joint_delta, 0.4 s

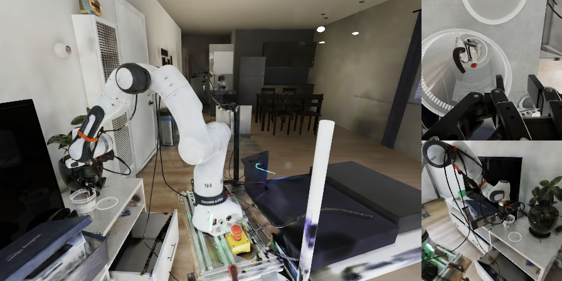R joints -43 35 7 -112 -4 148 -104, 496 -352 655, -1 2 -100, -95 32 1, 34. Camera 170 668 1247, -25 -91 -33, -96 26 0

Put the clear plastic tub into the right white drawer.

R507504492500492517503501
